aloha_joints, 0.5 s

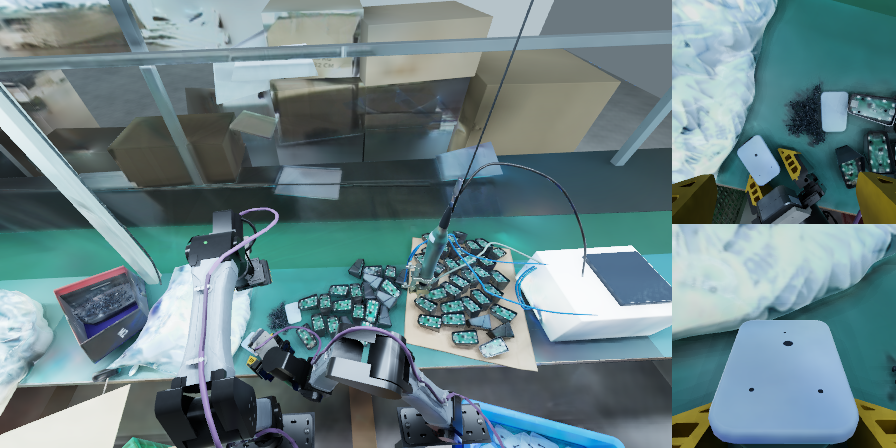R joints 73 126 54 44 19 9, 200 262 12, 56 70 -44, 79 -61 1, 52. L joints 8 81 87 -78 -2 -5, 285 256 238, 30 7 -95, 23 -97 0, 65. Camera -100 35 852, 68 -1 -73, -4 -100 -2
[0.137, 1.406, 1.511, -1.357, -0.031, -0.092, 0.70, 1.278, 2.196, 0.937, 0.773, 0.333, 0.156, 0.56]

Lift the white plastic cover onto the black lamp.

[0.137, 1.406, 1.513, -1.363, -0.031, -0.092, 0.71, 1.300, 2.013, 0.847, 0.661, 0.348, 0.168, 0.58]
